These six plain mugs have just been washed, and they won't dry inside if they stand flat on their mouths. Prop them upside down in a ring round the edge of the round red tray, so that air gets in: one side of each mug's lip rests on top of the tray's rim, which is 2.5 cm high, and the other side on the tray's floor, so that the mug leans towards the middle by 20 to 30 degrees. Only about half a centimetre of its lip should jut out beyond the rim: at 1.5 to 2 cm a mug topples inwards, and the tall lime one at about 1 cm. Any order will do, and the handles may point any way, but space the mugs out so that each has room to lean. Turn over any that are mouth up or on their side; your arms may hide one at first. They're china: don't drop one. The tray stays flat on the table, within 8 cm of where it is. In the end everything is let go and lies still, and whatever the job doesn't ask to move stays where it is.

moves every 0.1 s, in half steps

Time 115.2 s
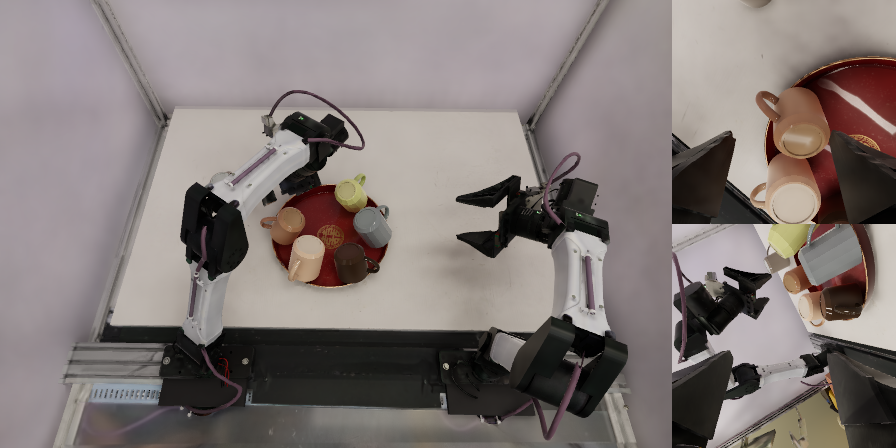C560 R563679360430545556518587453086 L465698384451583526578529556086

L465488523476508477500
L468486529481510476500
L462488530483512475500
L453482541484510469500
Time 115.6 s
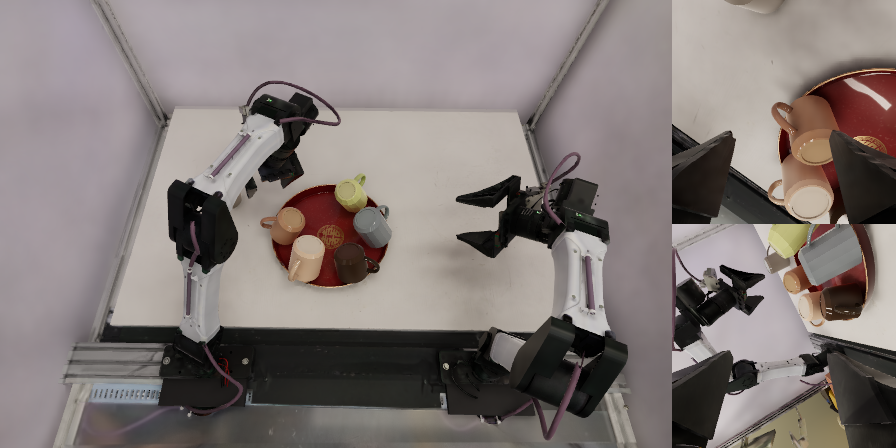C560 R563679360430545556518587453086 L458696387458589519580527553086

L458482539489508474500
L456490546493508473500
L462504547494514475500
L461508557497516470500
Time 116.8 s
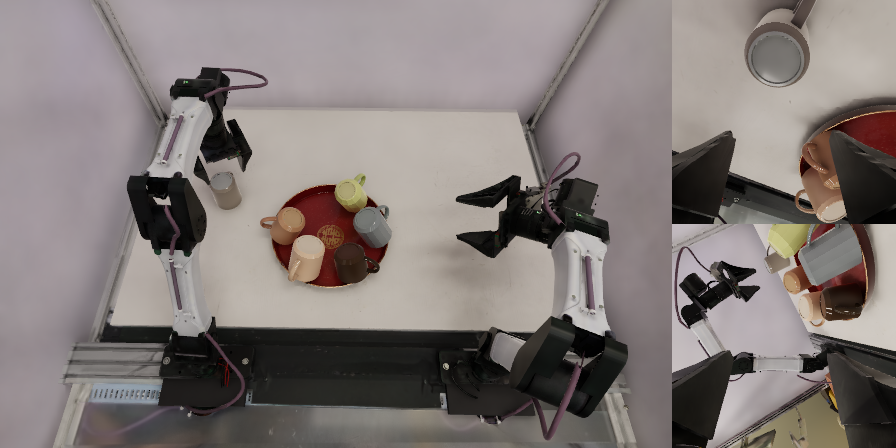C560 R563679360430545556518587453086 L431699400485598512585507552086

L486542533501512487500
L490538527501512489500
L490536525501510489500
L489534523502508491500
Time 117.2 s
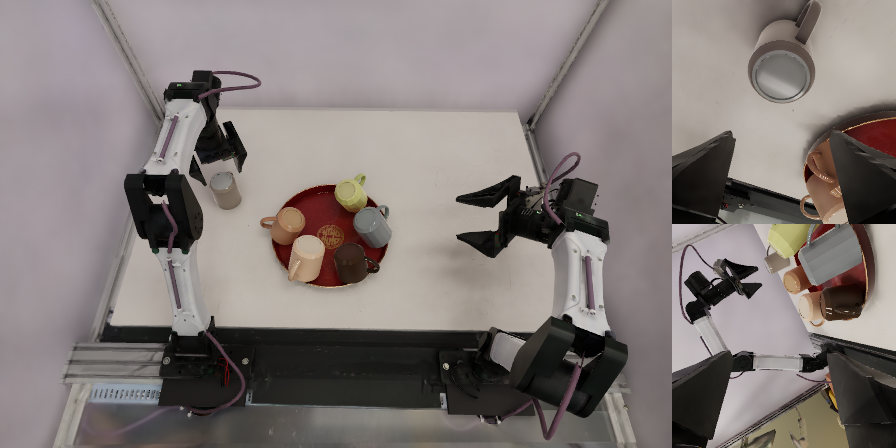C560 R563679360430545556518587453086 L428702402488599512587504550086

L491534523500508492500
L493532522500508492500
L493532522502508491500
L491532523502506491500
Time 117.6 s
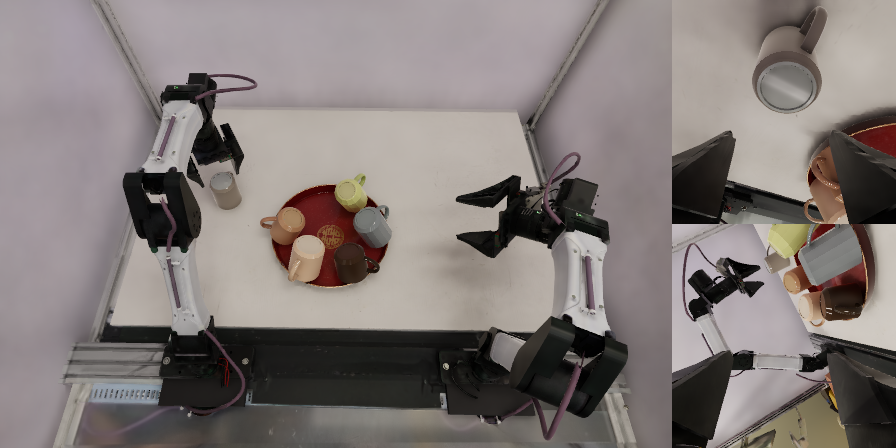C560 R563679360430545556518587453086 L426704402490599511587504549086

L493526520502506491500
L499520521502506493500
L505518519502506493500
L507518519502506493500
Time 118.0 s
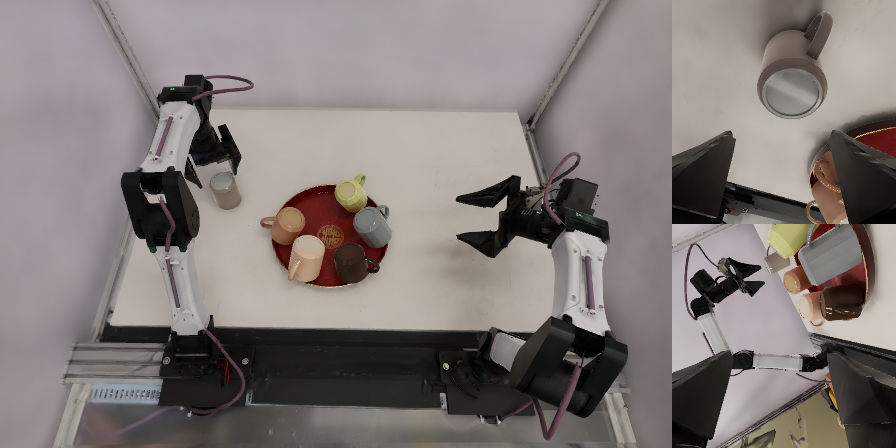C560 R563679360430545556518587453086 L425705402490599511587503549086

L507516519503506495500
L507516519503506495500
L506514515501506496500
L503508512
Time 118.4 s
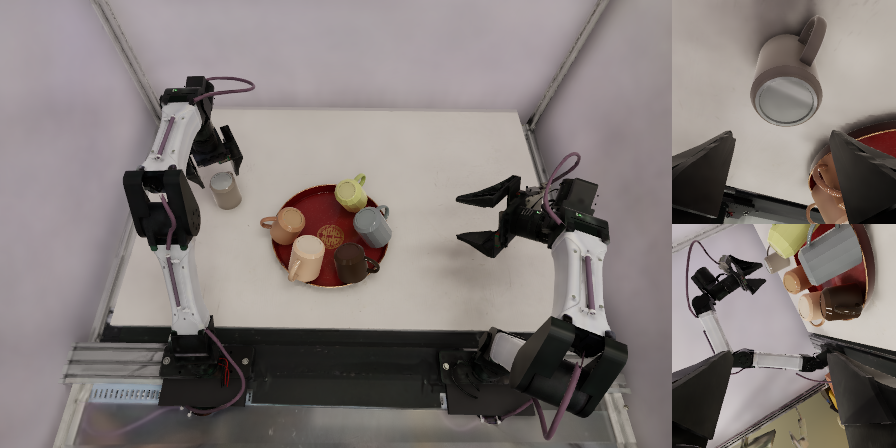C560 R563679360430545556518587453086 L426708404492599511588502547086

L502500508
L500492506
L498488507
L497490505
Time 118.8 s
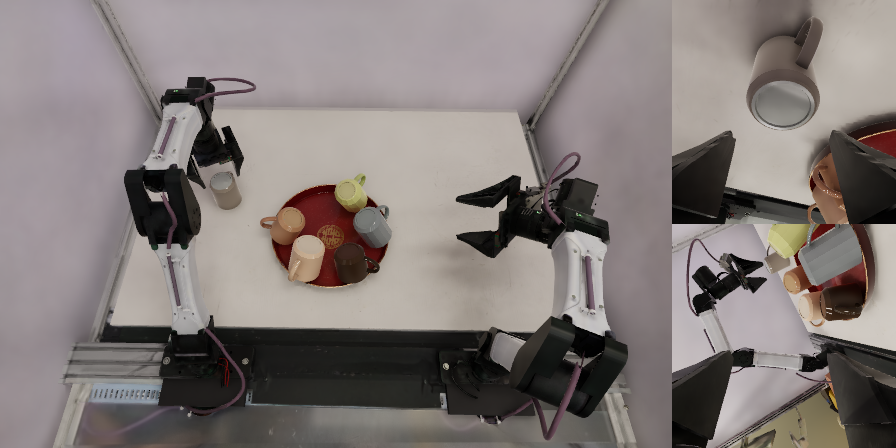C560 R563679360430545556518587453086 L426708404493599511589501546086

L497492503
L498496500
hold
hold
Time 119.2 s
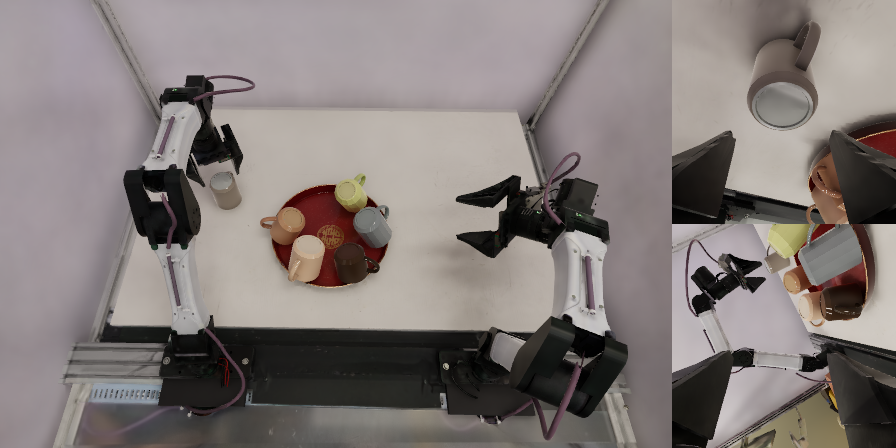C560 R563679360430545556518587453086 L426707405493599512589501546086

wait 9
L496522501500496502500
L493546506501494504500
L494562508501494504500
L492570508501494504500
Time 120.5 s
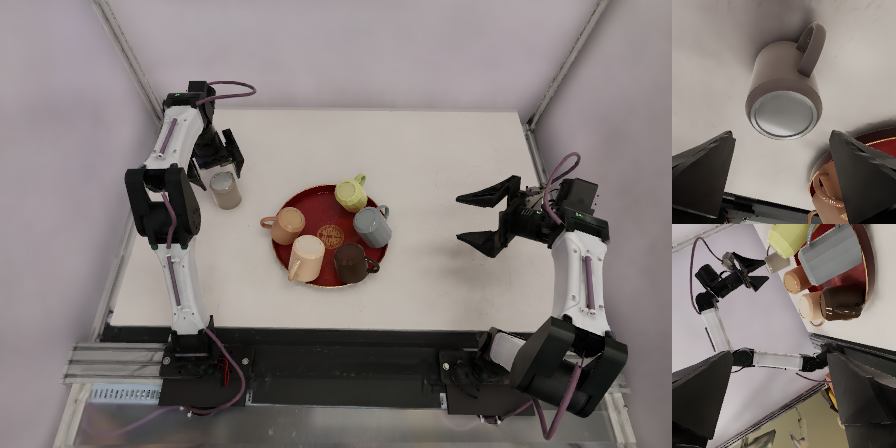C560 R563679360430545556518587453086 L426711405493599511588501547086

L491566513503494503500
L491566515505496503500
L493562512503496503500
L492558510
